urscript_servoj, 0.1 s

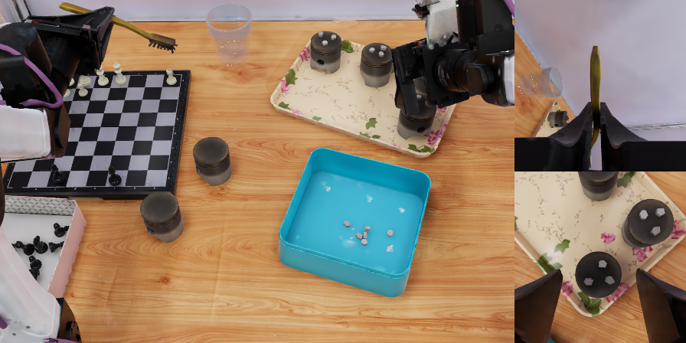R joints 14 102 64 -1 -8 -7, 454 -176 94, 72 32 -62, 41 -91 0, 79. L joints 9 91 41 50 12 -81, 468 304 229, 100 -6 1, -2 -15 99, 7. Camera -245 9 765, 62 8 -78, 6 -100 -5
servoj([0.2384, 1.7740, 1.1148, -0.0161, -0.1430, -0.1137]) # right
rq_move(22) # right
servoj([0.1542, 1.5859, 0.7228, 0.8749, 0.2125, -1.4151]) # left
rq_move(235) # left

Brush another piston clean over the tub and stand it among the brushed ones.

servoj([0.2393, 1.7951, 1.0841, 0.0351, -0.1404, -0.1114]) # right
rq_move(255) # left
